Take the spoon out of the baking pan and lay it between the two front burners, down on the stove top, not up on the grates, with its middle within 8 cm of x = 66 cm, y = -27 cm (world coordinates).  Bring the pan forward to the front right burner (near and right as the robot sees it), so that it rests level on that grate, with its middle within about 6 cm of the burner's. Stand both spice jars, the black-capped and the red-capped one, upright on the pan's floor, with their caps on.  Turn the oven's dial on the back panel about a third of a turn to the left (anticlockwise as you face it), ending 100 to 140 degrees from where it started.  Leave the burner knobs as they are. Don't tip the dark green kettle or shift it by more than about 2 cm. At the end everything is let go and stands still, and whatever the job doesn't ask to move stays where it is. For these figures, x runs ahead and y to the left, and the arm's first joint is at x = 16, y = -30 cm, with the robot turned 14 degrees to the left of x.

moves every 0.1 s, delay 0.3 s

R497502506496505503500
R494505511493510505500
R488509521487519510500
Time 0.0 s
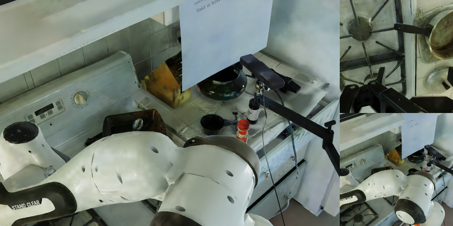C542 R395722391472596504420479443090e507618330

R483512530482525513500
R480513538479530515500
R478514544478532516500
R478511550478533517500
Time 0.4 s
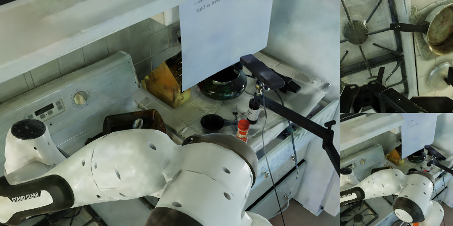C542 R393724394466594498415468457090e505618333

R480507554478534517500
R482504558478534517500
R484501560479533518500
R488499564479533518488
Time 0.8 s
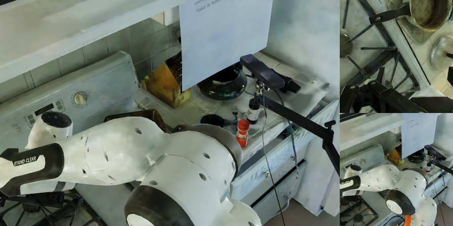C542 R388728407449586491414449498090e499620341

R492498568480534518488
R497497571480534518480
R499496572480534518489
R504495574480534519479
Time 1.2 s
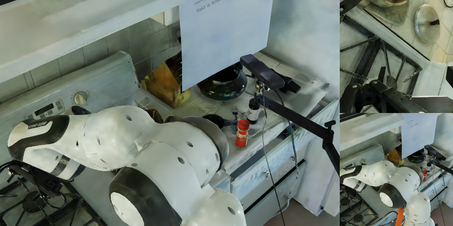C542 R385728424433574494431440539077e494622350

R508495575480535520489
R513494577480535520478
R517494578480535520488
R523493579480535521485
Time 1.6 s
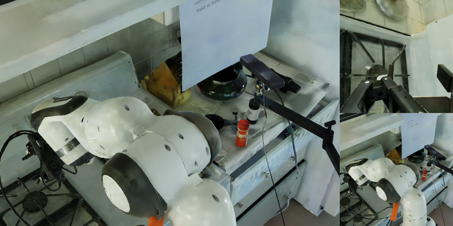C542 R387727445421560508461441570056e491626358

R528493579481535522494
R534494579482535522500
R538495579482535523500
R543496578483535523500
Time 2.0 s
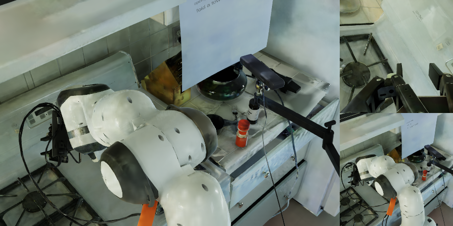C542 R394726467417548527501452588040e490629365

R548497576484536523500
R549499570486534522500
R549500564487531521500
R541501553489526517500
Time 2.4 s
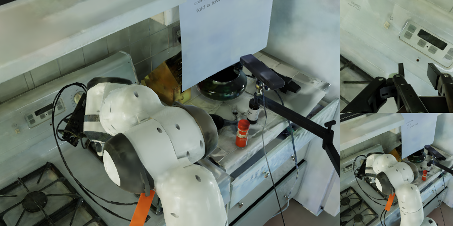C542 R407725490421536550542472587040e490633372

R535501545490522515500
R524500533492516511500
R516499524494512508500
R509499515496508505500
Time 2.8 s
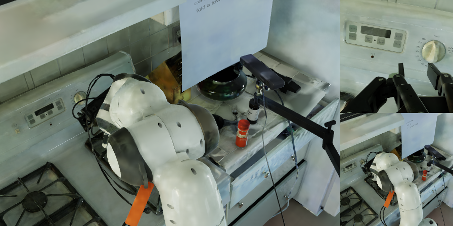C542 R421725506432530567568491573040e491636377

R505499510497505504500
R503499507498504503500
R503499506498503502500
R503499505498503502500
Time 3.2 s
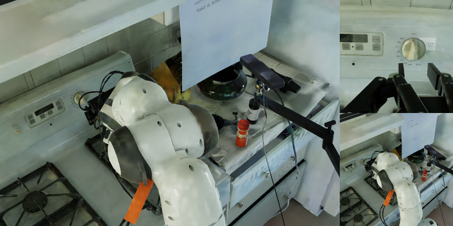C542 R424725511436529571574498568040e491638379

R503499505498502501500
R502500504
R502500503
R501501502
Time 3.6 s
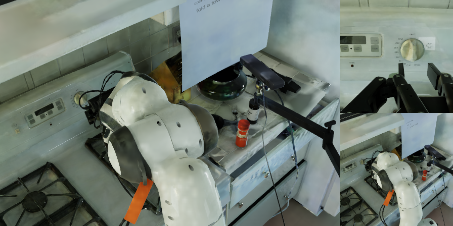C542 R424725511436529572575499567040e491638380

hold
hold
hold
hold
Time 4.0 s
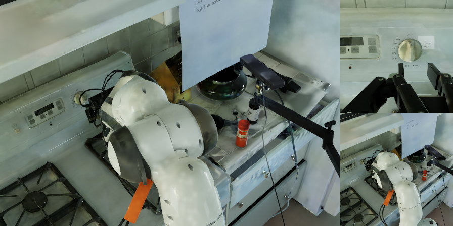C542 R425725512437529572575500566040e491639380

hold
R491503511502499498500
R484507521503499497500
R481509524503498496500
R478512525504498495500
R478513523504497494500
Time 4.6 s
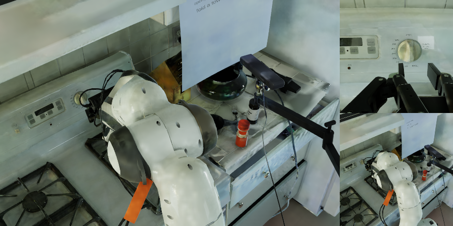C542 R424725514437529572575500566040e490640382

R479511521504497494500
R482509518504498494500
R485507515503498495500
R488505512503498495500
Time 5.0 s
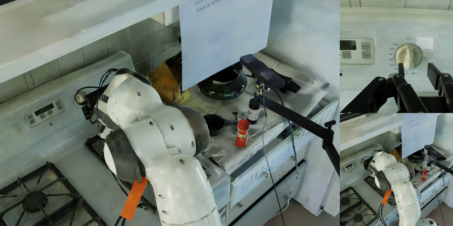C542 R419728521437528572575497566040e487646386

R490504510503498496500
R490504509503498496500
R490505508503498496500
R490505508502498495500
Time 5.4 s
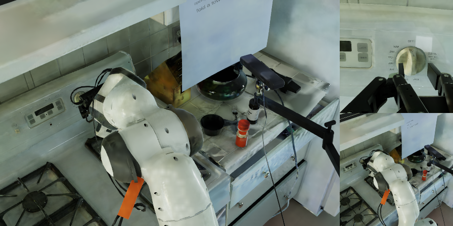C542 R416729525437528573575494566040e485650389

R491504506502498495500
R493503504502498496500
R494502501502498497500
R496502500501498497500
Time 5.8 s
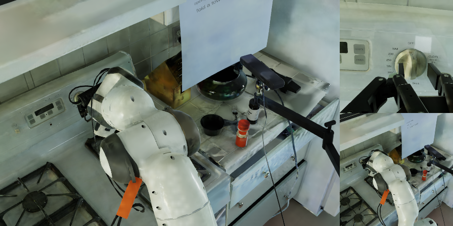C542 R414730527438528573574492566040e484653390

R496502499501498497500
R496501499501498497500
R497501499
R497501499500499499460
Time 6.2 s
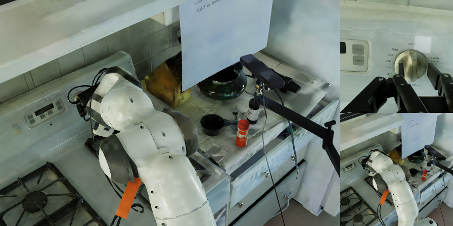C542 R413730528438528573574491567040e483654391

R499501499500499500460
R500501500500500500464
R501500500500500500474
R501500500500500501483
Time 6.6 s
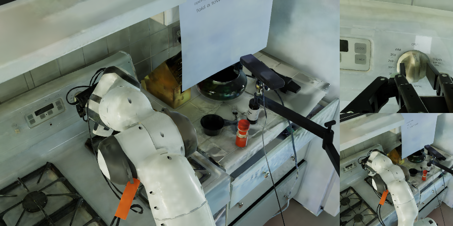C542 R412730527437529572573489568026e482654391

R501499500500500501484
R501499500500500501484
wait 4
R501499500507497492490
R501499500515493483490
R501499500526488469490
R501500500535484459490
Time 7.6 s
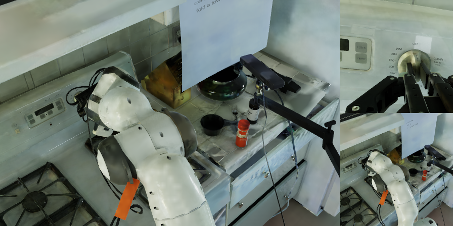C542 R412731527437529572572487568016e481654390

R501500500541480452490
R501500500544479449490
R501500500545478447490
R501500500546478447490
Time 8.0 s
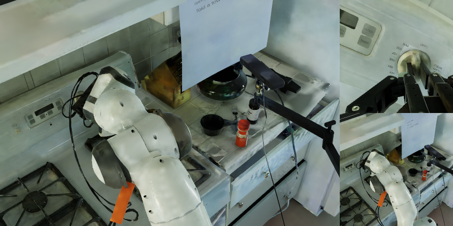C542 R412731527438531572549443566016e478655389

R501500500546478448490
R502500500545478449490
R502500500543479452490
R502500500540481455490
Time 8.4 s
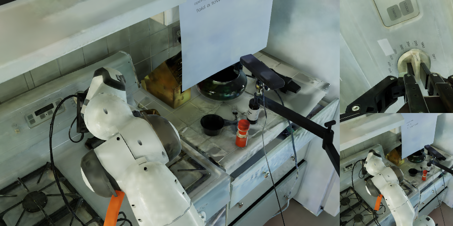C542 R412730527438532572493407535016e472656385

R502500501533485465490
R502500501526488473490
R502500501517492484490
R502500501510495492490
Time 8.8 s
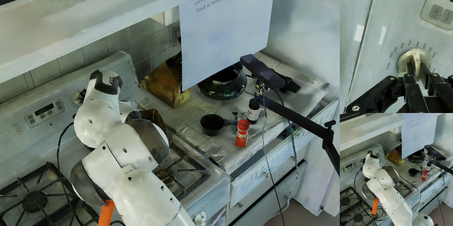C542 R412730527438532572447416491016e467657383

R502499501506497498490
R502499501505498500490
R502499501504498501490
R502499501504499501490
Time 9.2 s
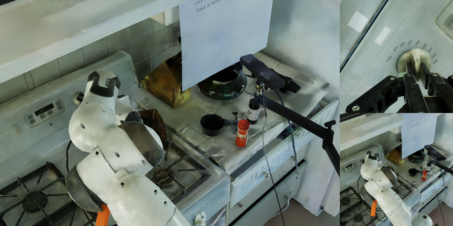C542 R412730527438532572437426479016e465658381

R502499501503499502490
R502499501503499502490
R502499501503499502514
R502499501503499502509
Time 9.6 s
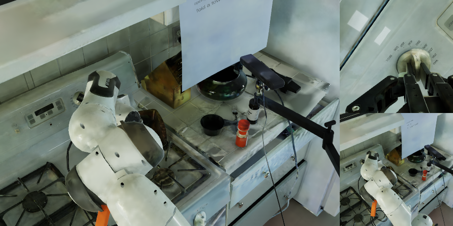C542 R412730527438532572436427478016e465658381

R502499501503499502509
R503501501503499501500
R504502500
R504503499
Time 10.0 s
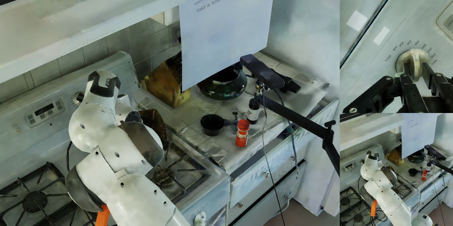C542 R411730527437531572437426477025e465658381

R504502499
R503500499
R502499498
R501499498
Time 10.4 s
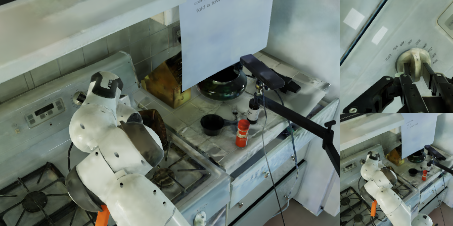C542 R412730528437529572437427475025e465659382

R510494485
R520488473
R533486463495501497500
R543486455491502493500
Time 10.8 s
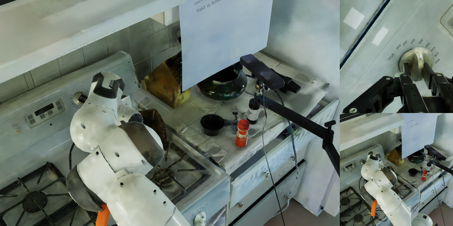C542 R413731528437529572437427474025e466657381

R545491458483503486500
R542497464478503481500
R528497475481503485500
R523500481482504485506
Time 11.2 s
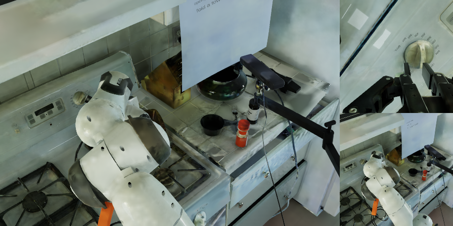C542 R424729521440537571432430479025e469650378

R518503487485505488506
R522505488484505485500
R519502491487505487500
R525500491484506484500
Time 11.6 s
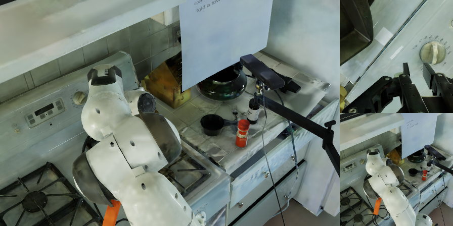C542 R433730515449559562421440492031e473643374

R521497493488506487500
R527498491483506483500
R533501490479507480506
R540503491476508475506
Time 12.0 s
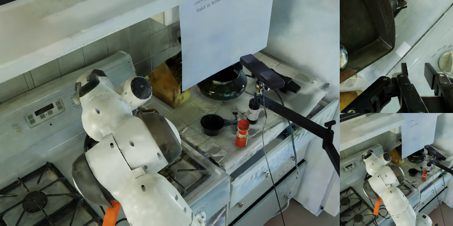C542 R439733513460575553412452502031e473642373

R541504495477508473506
R539504501478508472500
R531517510483507475500
R524530518488506478500
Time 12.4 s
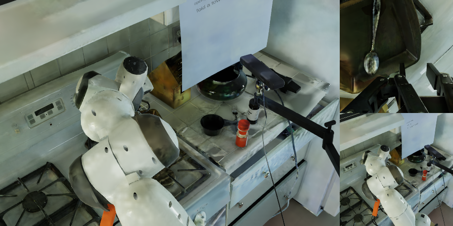C542 R450735506478592532405473513037e471643372

R516535523494505484500
R510535525499504488500
R503521522501503491500
R498508519502502494500
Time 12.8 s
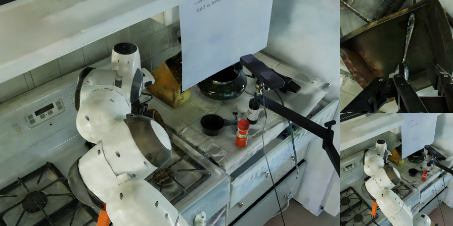C542 R459742504496599515402493520039e468650377

R495497517503502496500
R494492515503502497500
R495491513503502498500
R496492512503502498500
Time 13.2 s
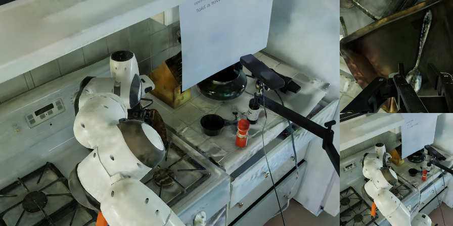C542 R461749507502599514402499520039e466656381

R496495510502502498500
R497498507
R499501505
R500502502
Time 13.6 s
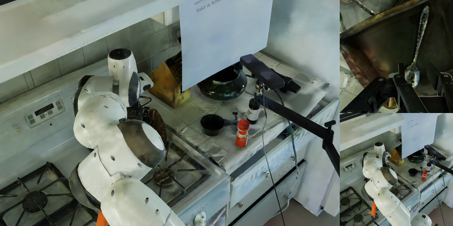C542 R460747509503599516402499521039e466657381

hold
hold
hold
hold
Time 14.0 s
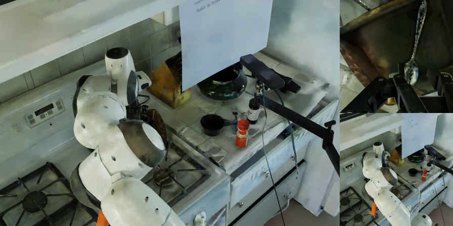C542 R459747510504599517403500522039e466658382

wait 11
R497515505498504504500
R495532510496509507500
R493549515496510509500
R494562519497510508500
R496560518498508505500
